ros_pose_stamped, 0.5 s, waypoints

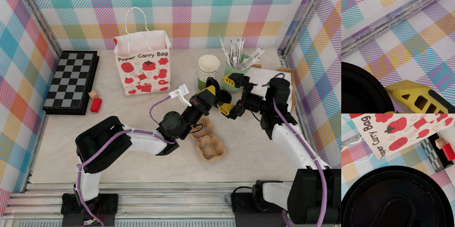R 325 -170 250, 54 82 -19, -41 5 -91, 93. L 313 -126 288, 73 -61 32, -51 -17 84, 0. Camera -171 2 949, 51 1 -86, 0 -100 -1
right_pose: {position: {x: 0.3248, y: -0.1700, z: 0.2505}, orientation: {x: -0.686, y: 0.357, z: -0.063, w: 0.631}}
right_gripper: {position: 0.0930}
left_pose: {position: {x: 0.3132, y: -0.1264, z: 0.2876}, orientation: {x: 0.571, y: 0.115, z: 0.509, w: 0.634}}
left_gripper: {position: 0.0002}

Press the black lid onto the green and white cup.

right_pose: {position: {x: 0.3344, y: -0.1501, z: 0.2495}, orientation: {x: -0.679, y: 0.374, z: -0.084, w: 0.625}}
left_pose: {position: {x: 0.3132, y: -0.1264, z: 0.2878}, orientation: {x: 0.571, y: 0.115, z: 0.509, w: 0.634}}
left_gripper: {position: 0.0000}
